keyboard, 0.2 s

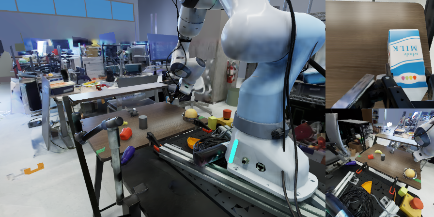R 68 358 1150, -38 77 52, 79 -2 61, 37. Camera 416, 0 34 94, 100 0 0

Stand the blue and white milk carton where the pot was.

> a1 r5 s2 k3 q7 l3 x37
